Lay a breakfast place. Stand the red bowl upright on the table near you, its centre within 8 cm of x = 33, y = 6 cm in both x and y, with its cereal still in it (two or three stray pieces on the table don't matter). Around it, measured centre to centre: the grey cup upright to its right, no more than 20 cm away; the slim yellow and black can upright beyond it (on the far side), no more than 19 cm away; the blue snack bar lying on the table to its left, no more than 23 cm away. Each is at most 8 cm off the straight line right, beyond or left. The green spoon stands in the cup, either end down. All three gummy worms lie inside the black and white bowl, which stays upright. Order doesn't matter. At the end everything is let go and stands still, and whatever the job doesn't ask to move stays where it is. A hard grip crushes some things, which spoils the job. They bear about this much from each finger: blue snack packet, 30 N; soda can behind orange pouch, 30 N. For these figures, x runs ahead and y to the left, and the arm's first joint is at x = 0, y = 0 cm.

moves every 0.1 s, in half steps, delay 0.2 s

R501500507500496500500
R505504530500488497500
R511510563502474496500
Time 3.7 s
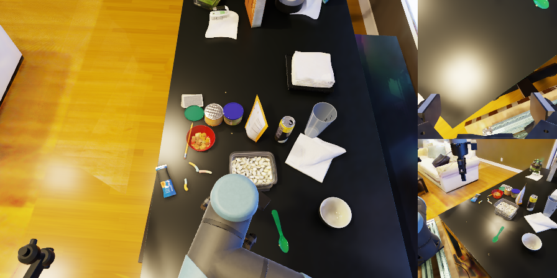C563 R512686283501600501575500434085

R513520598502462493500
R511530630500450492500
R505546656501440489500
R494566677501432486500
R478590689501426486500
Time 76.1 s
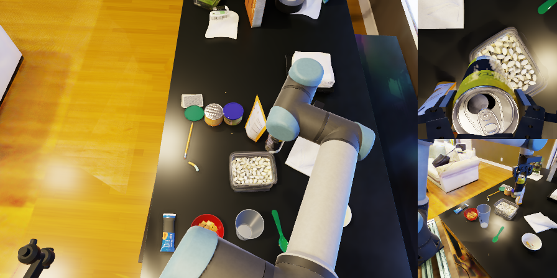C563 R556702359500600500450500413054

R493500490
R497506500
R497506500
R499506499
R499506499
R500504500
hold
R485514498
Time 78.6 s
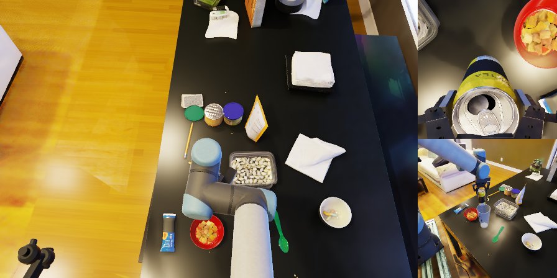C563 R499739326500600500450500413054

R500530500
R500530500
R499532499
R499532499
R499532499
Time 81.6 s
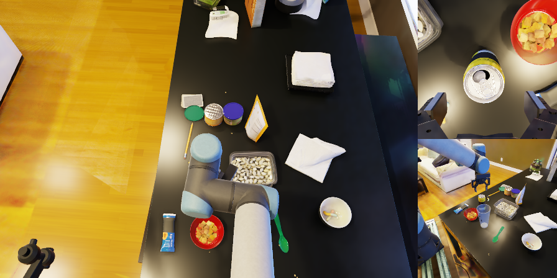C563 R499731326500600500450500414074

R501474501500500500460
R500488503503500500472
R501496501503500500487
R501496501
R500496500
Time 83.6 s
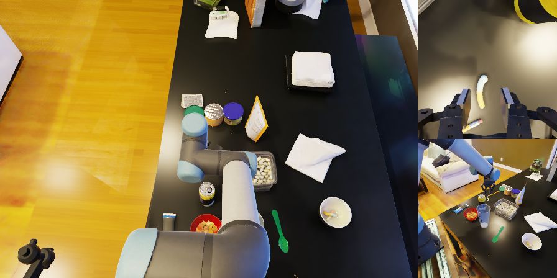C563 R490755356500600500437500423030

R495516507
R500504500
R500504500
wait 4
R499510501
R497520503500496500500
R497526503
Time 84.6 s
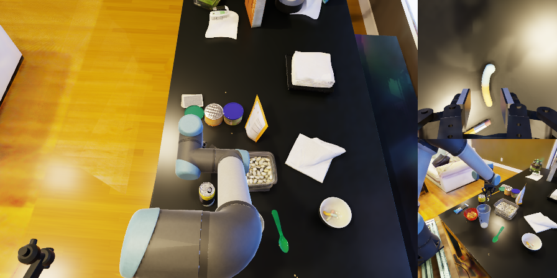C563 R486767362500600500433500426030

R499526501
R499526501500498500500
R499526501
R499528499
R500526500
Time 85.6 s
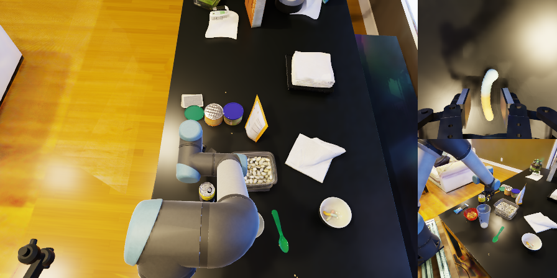C563 R486776363500600500435500424030

R500502500500500500470
R500500500500500500470
R500500500500500500471
R501500499500500500485
R501490499500500500487
R500480500500500500487
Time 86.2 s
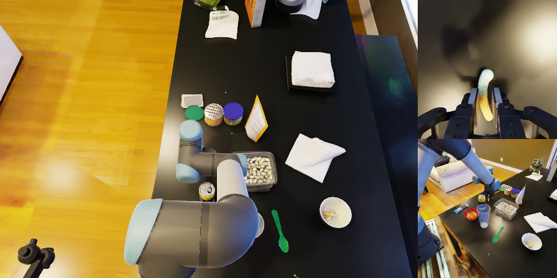C563 R486777363500600500435500424013

R500470500500500500488
R500468500
R501468501
R500468503
R500466503
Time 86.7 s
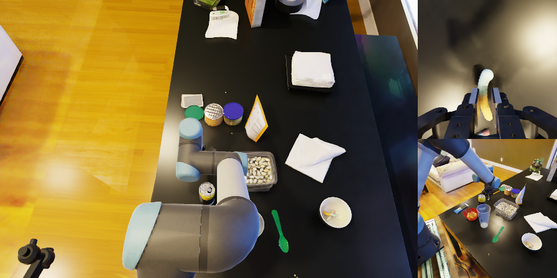C563 R486773362500600500435500424012

R500464503
R501474501
R500486503
R500494503
R500494503
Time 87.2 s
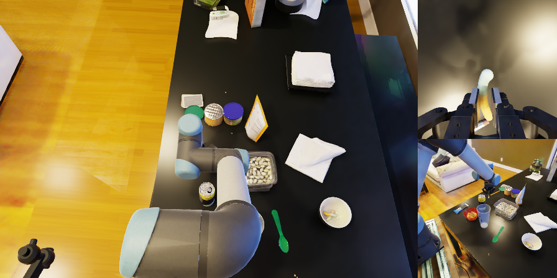C563 R486767362500600499435499424012

R501494501
R501494501
R500496500
hold
R544470490500514500490
R640410461500546500490
R720360422500574500490
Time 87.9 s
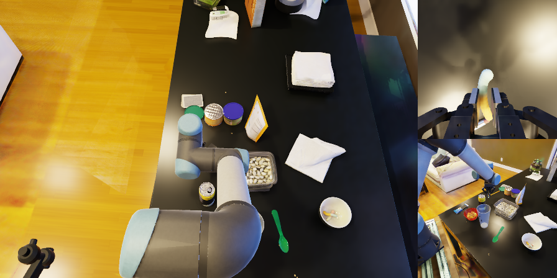C563 R486767363500600500435500424012

R664396434500556500490
R606432445500538500490
R537478478500514500490
R529484482500512500490
hold
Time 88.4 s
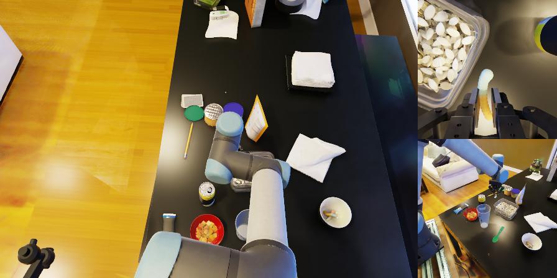C563 R515748352500600500413500450012

R499504499
R499504499
R499504499
R499504499
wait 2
R517502498500506500490
R564506497500520500490
R631512490500542500490
R695518476500562500490
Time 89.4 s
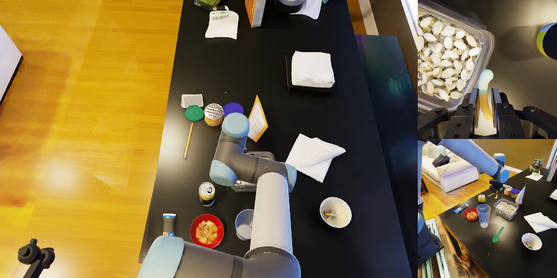C563 R521746350500600500410500457012

R743522454500578500490
R772524429500588500490
R779526401500594500490
R769526378500594500490
R743524364500588500490
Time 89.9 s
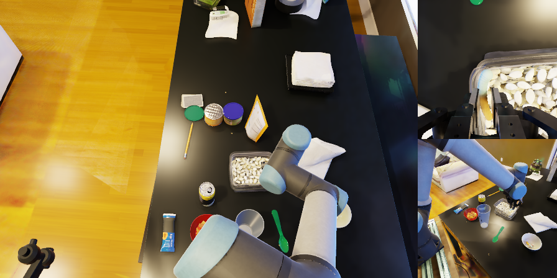C563 R562750343500600500400500501012

R702520365500576500490
R652514385501558499490
R596508425501538499490
R544504466500516500490
R512502492
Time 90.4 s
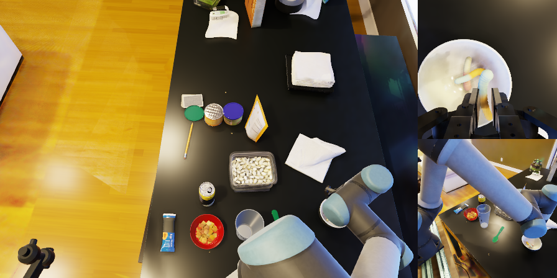C563 R615755313500600500423500563012

hold
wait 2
R501510499
R500520500
R500528500
R500528500
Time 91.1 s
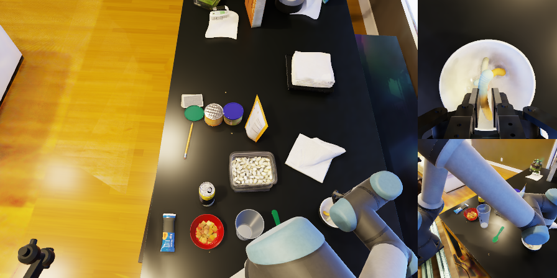C563 R618756310499600500425500567012

R500530500
R499530499
R499530499
R499528499
R500530500
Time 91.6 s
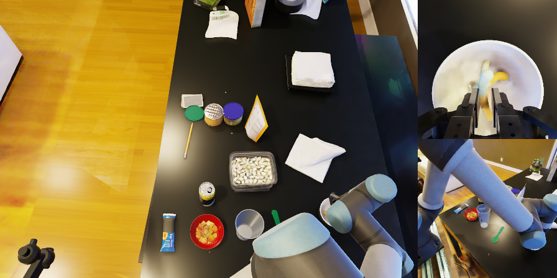C563 R618762310500600500425500567012

R499530499
R499520499500500500517
R499508499500500500517
R500490500500500500517
R500480500500500500509
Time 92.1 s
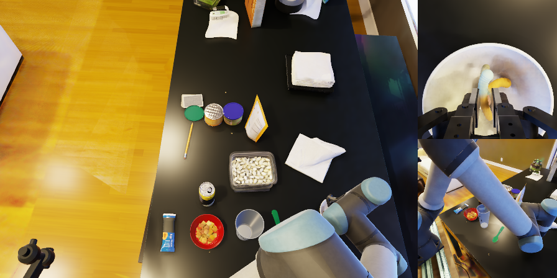C563 R618768310500600500425500567016

R500470500
R500466500
R503464500
R504464502
R504466502
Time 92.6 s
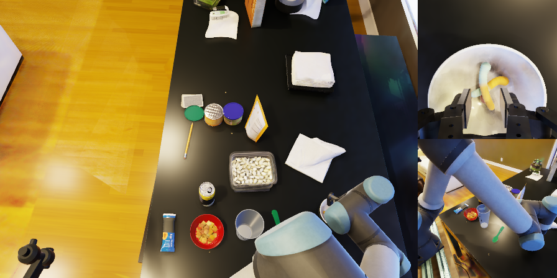C563 R617764310499600500425500567029

R503464503
R501464501
R504462502
R503464500
R504464502
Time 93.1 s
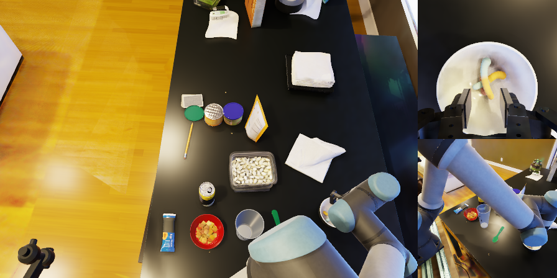C563 R617758310499600500425500567029

R501464501
R503464503
R504464502501500499507
R504464502501500499507
R501474501501500499507
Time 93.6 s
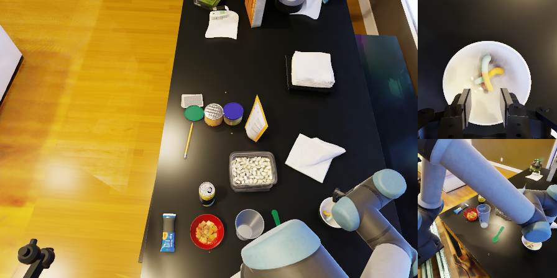C563 R617751310499600500425500567029

R501484501
R503492503
R503492503
R501492501
R500496500
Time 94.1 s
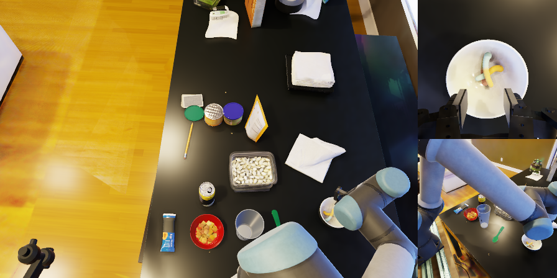C563 R618748310499600500425500567036

hold
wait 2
R474514507491490502500
R408544518473462508500
R324578523448426517500
R268592511431396522500
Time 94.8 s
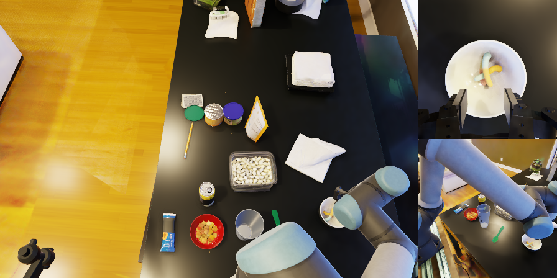C563 R615748311499600497423501564036

R261582494424386523500
R300560480431396519500
R368536481450426513500
R441516488476464506500
R485506495493490501500
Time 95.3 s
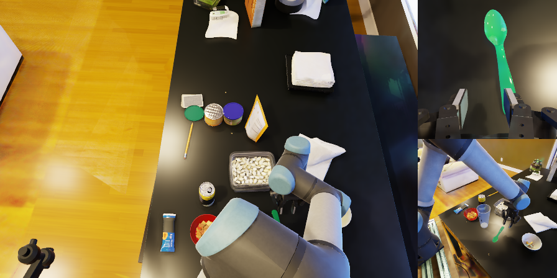C563 R570764311506586449400502492036

hold
hold
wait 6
R499510501
R499520501
R500528503
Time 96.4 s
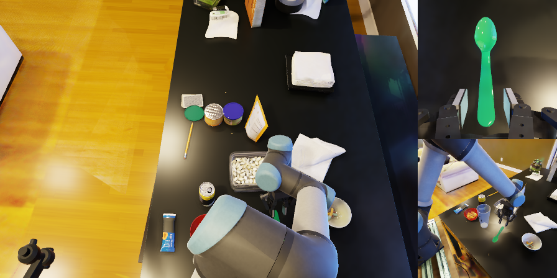C563 R565765310510582444402500482036

R500528503
R499528501
R499528501
R500528500
R500526500
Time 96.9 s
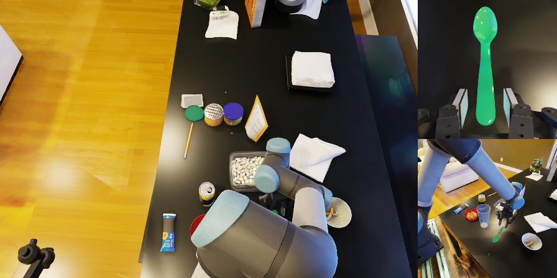C563 R565771310510582444402500482036

R500518500
R500508500
hold
R500500500
R500502500
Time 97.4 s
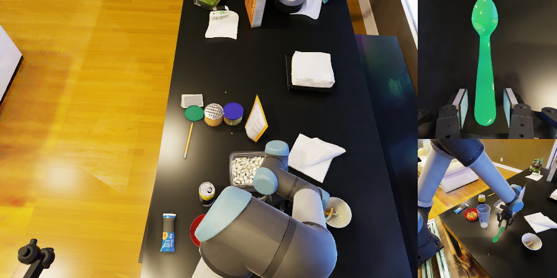C563 R565775310510582444402500482036

R500500500500498500464
R501500501500498500464
R500500500500498500465
R501500501500500500480
R500490500500500500481
R500480500500500500481
